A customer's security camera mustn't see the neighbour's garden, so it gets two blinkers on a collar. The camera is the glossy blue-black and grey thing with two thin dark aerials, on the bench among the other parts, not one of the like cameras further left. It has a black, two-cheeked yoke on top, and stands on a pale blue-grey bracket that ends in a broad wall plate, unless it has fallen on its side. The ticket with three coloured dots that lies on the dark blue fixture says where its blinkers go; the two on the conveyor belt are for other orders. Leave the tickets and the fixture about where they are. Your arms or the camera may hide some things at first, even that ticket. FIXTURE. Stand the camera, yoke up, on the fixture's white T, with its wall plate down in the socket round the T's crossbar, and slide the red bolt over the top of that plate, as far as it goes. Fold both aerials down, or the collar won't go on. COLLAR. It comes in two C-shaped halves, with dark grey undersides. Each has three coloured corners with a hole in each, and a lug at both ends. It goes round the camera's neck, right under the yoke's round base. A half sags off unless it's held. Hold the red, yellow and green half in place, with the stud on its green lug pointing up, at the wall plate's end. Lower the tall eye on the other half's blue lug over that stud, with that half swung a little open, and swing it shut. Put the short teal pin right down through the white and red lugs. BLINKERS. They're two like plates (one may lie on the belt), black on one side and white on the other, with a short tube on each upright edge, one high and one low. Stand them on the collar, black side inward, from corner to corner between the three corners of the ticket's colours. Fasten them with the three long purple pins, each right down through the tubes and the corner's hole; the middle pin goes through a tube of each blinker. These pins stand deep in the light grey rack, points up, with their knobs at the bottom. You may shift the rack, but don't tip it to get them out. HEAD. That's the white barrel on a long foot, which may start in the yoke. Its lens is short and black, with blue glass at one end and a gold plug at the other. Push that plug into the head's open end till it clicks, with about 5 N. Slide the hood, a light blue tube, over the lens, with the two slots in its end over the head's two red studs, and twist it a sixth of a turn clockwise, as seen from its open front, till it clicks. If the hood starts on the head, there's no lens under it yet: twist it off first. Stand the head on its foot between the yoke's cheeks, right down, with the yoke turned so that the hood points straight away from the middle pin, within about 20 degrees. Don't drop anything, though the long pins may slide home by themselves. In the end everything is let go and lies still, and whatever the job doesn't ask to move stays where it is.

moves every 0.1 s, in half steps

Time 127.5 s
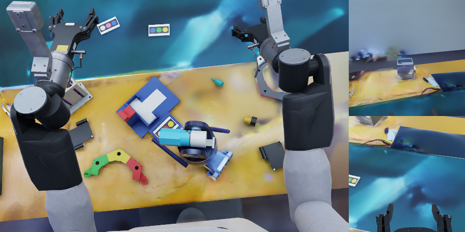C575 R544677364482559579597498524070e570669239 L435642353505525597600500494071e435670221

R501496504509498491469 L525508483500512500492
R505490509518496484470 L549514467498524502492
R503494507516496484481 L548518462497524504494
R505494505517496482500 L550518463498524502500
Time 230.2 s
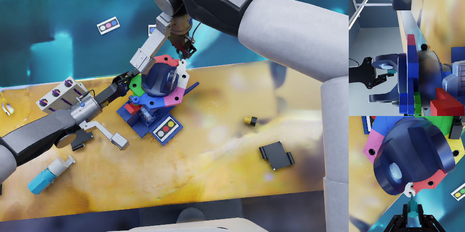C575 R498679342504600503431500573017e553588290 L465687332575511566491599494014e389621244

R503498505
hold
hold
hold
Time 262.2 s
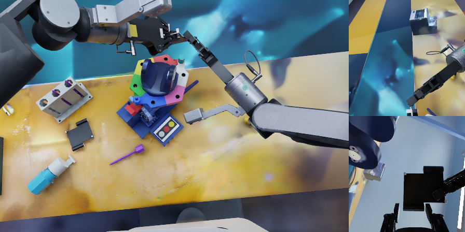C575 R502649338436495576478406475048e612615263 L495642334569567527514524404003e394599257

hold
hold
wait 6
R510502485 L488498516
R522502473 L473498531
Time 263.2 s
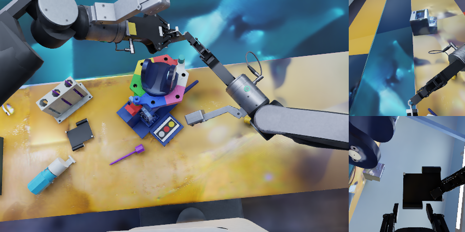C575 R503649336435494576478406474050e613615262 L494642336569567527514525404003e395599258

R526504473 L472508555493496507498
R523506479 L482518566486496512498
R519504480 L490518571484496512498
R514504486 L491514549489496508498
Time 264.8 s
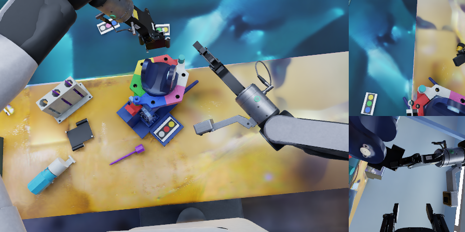C575 R508650331435495576478406475050e616614257 L483667348544589508522498402003e414597272

L494520485497498504498
L492518487495498503498
L494516487
L494516487496498501498
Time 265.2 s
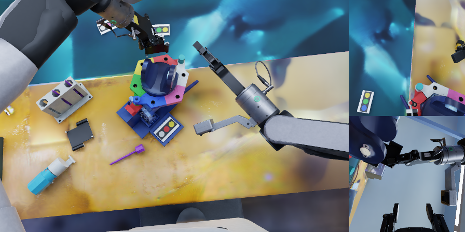C575 R508650331435495576478406475050e616614257 L482670346543590507523497403003e413597272

L494518487
L495514491497498504498
L497510493
L498504498
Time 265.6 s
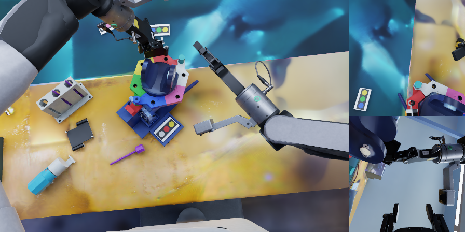C575 R508650331435495576478406475050e616614257 L482671345541591506524496403003e412598272

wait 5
L501506496
L501510492500496500498
L499514490498494500498
L501510492
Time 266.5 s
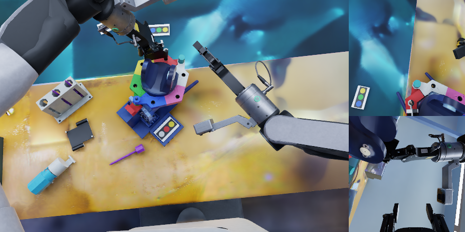C575 R508650331435495576478406475050e616614257 L482673344541591507526496404003e412599271

L501510496
L501512496500498498498
L501508496
L503502496
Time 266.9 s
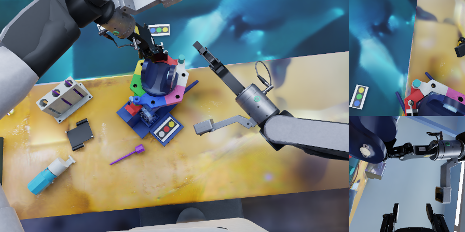C575 R508650331435495576478406475050e616614257 L481675343541591507527495404003e411600271

hold
hold
L502500500500500500514
L502500500500500500514
L500500500500500500511
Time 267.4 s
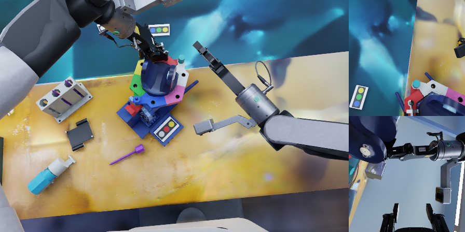C575 R508650331435495576478406475050e616614257 L482675343541591507527495404014e411600271

hold
hold
hold
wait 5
R489496505504492488478 L490474499500500500540
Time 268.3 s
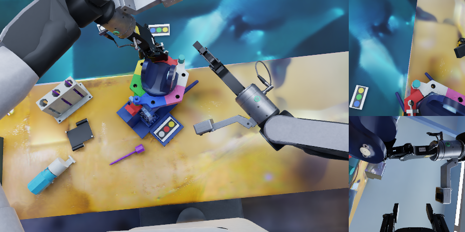C575 R507650331434496575477406474046e616613258 L481674343541591507527495404021e410599270

R478494509505486477478 L479448495500500500540
R479486517508484471486 L477428493506506503528
R479484517510484471500 L480426487509512507509
R490486513508492485500 L489454490507510507500
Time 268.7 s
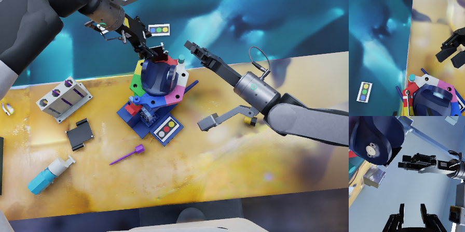C575 R502648333427505568464413467028e617608259 L478662341539592508523499403055e407592268

R488488512506492485500 L492466485511516510500
R478494509506486475500 L494464473514524516500
R476484515510484471500 L487464466518530517500
R475484517510482471500 L479476463518532517500
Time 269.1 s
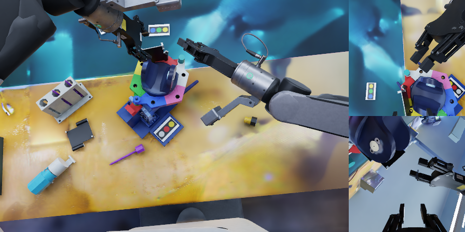C575 R498647334422516560453422459028e616604261 L475656336531594512505511401055e404587264

R477484517508484473500 L462506458512528516500
R479484517510486473500 L454524455510528516500
R484486512508490483500 L462524466506520511500
R484486512506490485500 L464524467505518509500
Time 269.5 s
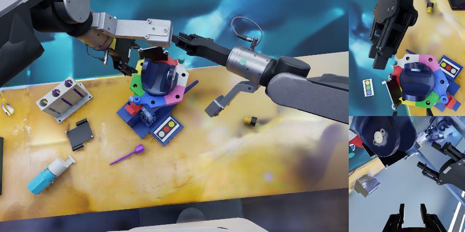C575 R494646336419526553446432451028e613600264 L468660328524596514486518403055e398585258

R484492510505488479500 L457532463506522511500
R484486514507490481500 L457534463505520511500e476490470
R484486512507490483500 L459534464505520511500e478490471
R482488512507490481500e484490516 L455534463506522513500
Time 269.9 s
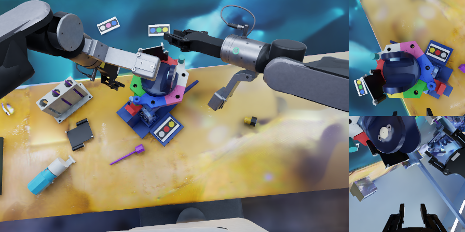C575 R491645338420536548441442444028e610596267 L459667321519597515469520407055e393584252

R484488514509490481500e483488518 L453538459505522511500
R491492509505494491500 L456540457503522510500
R497496506 L454540457503520510500
L456540457503520510500
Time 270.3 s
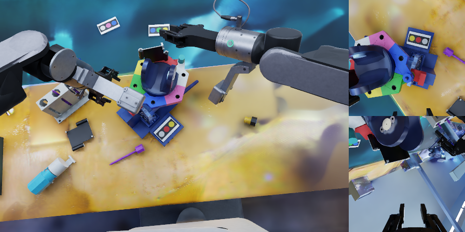C575 R489643339420539546440447440028e609595269 L451674314514598515455520413055e388585247

L474526472501512506500
L474524470501514506500
L463532464505520509500
L456540453503522510500
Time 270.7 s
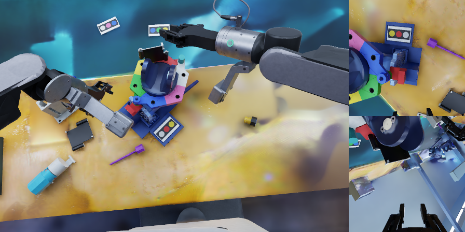C575 R489643339420539546440447440028e608595269 L442682307509598516441518421055e384587240

L456540451501522510500
L458538454501522510500
L458536454501520510500
L458536452500522512500
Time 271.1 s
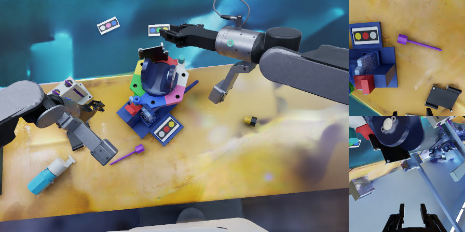C575 R489643339420539546440447440028e608595269 L434688299504599516429514431055e381589233

L458536452500522512500e481534451
L464532454501520510500e481538449
L463534450501520510500
L462532452500522512500
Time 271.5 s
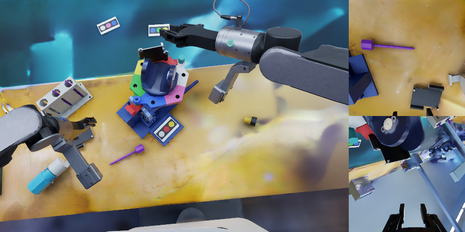C575 R489643339420539546440447440028e608595269 L425695290497598519418508444055e377595224

L468530455499518510500
L482518471497510506500
L485514476497508504500
L481514477499510506500e496518471
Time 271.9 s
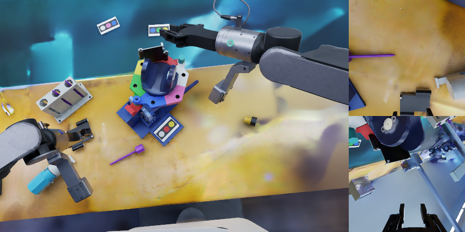C575 R489643339420539546439447440028e608595269 L420699284493598519411503454055e376597217

L483514475499508506500e496520471
L489512478499508504500
L490510482499506504500
L492508487499504504500
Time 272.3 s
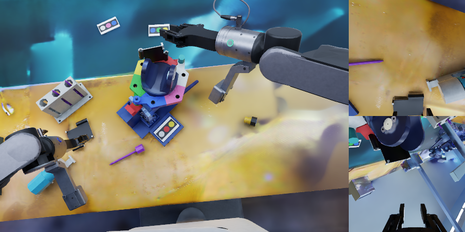C575 R489643339420539546439447440028e608595269 L417701281490598520409500458055e376600213

L492508487500506502500
L492508487500506502500
L492508485497504504500
L496506487
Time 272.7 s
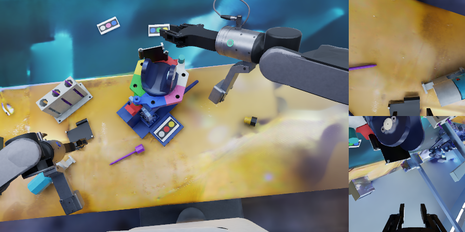C575 R489643339420539546439447440028e608595269 L415702279489597520408498461055e375600211

L499504494
L501502496
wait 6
L497520504500502500494
L495536507500502500494
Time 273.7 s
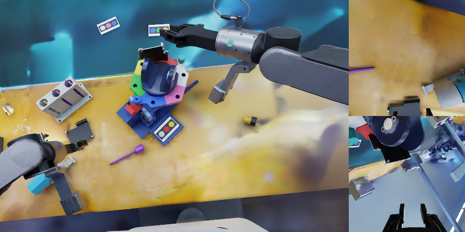C575 R489643339420539546439447440028e608595269 L415705279489597520408498462052e376600213

L491536507
L493530505
L495524505
L495520503
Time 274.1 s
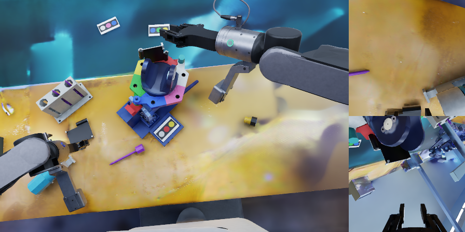C575 R489643339420539546439447440028e608595269 L414711280489597519408497462050e376601217

L495516503e500512502
L497514504e500512502
L497516504
L497514506
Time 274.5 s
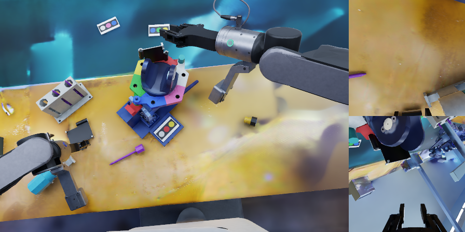C575 R489643339420539546439447440028e608595269 L414713280489598519408497462050e376602218

L497510506
L497506504
hold
hold
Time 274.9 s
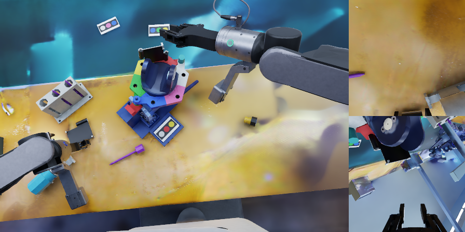C575 R489643339420539546439447440028e608595269 L413715281489598519408497462050e376602219

hold
L500500502502500500460
L500500500502500500460
L500500498500500498463
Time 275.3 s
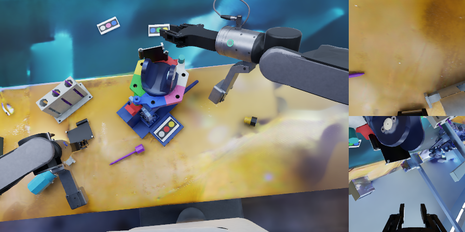C575 R489643339420539546439447440028e608595269 L413715281489597520407497462037e376602219

L500500500500500498464
L500500500500500500464
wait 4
R478494511 L505470507502500498490
R456488524 L510442514505500497490
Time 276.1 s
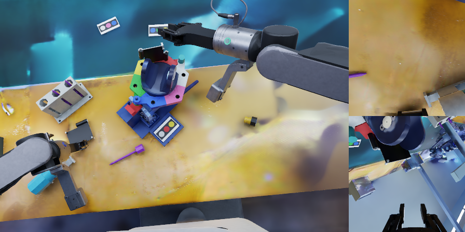C575 R486643341421540546439447441028e606594271 L414712281490598520407498462037e376602217

R452484521 L509438522507498495490
R456486522501500504500 L519450535511498492490
R456488524 L529454549516500488490
R452488523 L537454554516500484490
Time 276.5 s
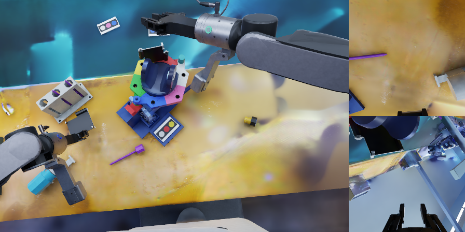C575 R479640345420538546440447440028e600594277 L418703286495597526408506462037e376601214

R470492514 L521470535510500489490
R470492514500502502500 L521470535511500492490
R463492521 L530462545516500488490
R450486521 L537454554518500484490
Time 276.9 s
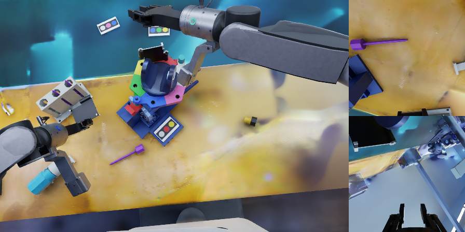C575 R472638349420538547440446441028e593594281 L424696294504594534409517463037e376600214

R470492514 L521470533510500489490
R490498503e493510505 L519470535509500491490
Re502512500 L530462547514500488490
L536454556518500484490
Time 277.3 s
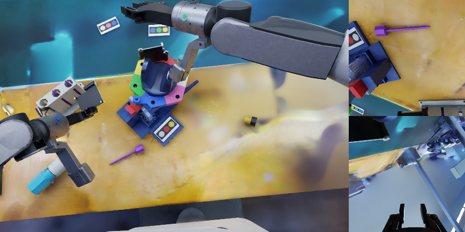C575 R468637350420538547440446441028e590594283 L431689303513589543411530465037e376600215

L519470535511500492490
L518470533511500492490
L530462545514498488490
L535454553516498484490
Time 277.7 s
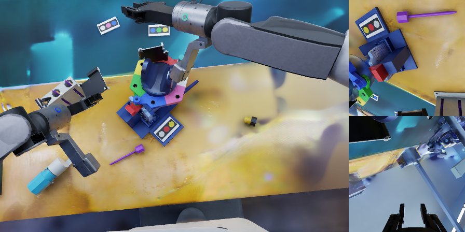C575 R468638351420538547440446441028e590595283 L436682310520584551415541467037e376599217

L521470535511500492490
L519472533511500492490
L530462545514500488490
L535454553516500484490
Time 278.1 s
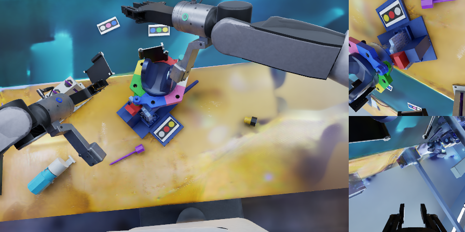C575 R468637351420537547440446441028e590595283 L441677317526578557418549470037e376599219

L521470533511500492490e501510510
L520472531509500491490e503510510
L531466541512500486490
L535456552516500484490
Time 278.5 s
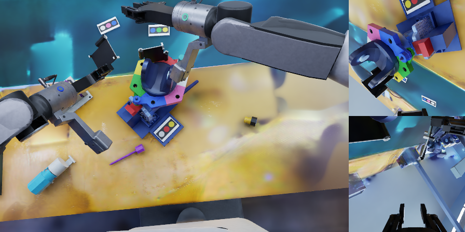C575 R468637351420537547440446441028e590595283 L448668326534569564424560476037e377600223

L522474531509500491490
L520476529509500491490
L530464543514500488490
L534460545514500486490
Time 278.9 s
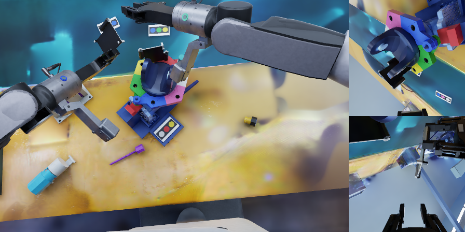C575 R468637351420537547440446441028e590595283 L452663333538561569428567481037e378600226

L522474529509500491490
L517480525507500493490
L518478527507500493490
L517478525507500493490
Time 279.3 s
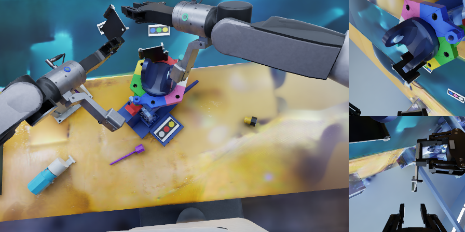C575 R468637351420537547440446441028e590595283 L457658339542555573432572485037e379601230

L513482520507500493490
L510486516507500495490
L508488513
L508488513503500496490
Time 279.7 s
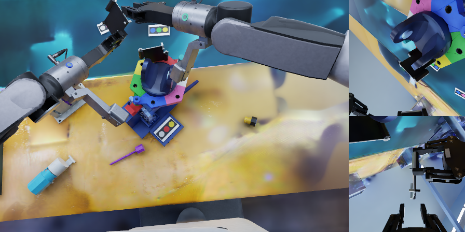C575 R468637351420537547440446441028e590595283 L459655342544550575435575488037e380601232

L508488513505498497490
L506488511505498497490
L509490509505502497490
L505492507
